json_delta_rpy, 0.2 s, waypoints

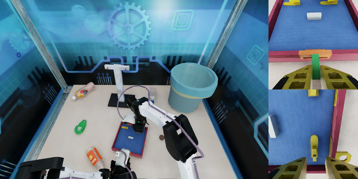R 339 -79 64, 1 0 -100, 98 -22 1, 23. L 178 3 38, 80 -18 -57, -22 -97 -1, 10. Camera -42 -63 807, 69 3 -72, 2 -100 -1

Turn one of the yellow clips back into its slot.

{"right": {"position": {"x": -0.8, "y": -0.9, "z": -0.1}, "rotation": {"roll": 0.1, "pitch": -0.4, "yaw": -0.2}}, "left": {"position": {"x": -0.4, "y": -0.4, "z": 0.0}, "rotation": {"roll": 0.9, "pitch": -0.1, "yaw": -0.2}, "grip": 0.00}}
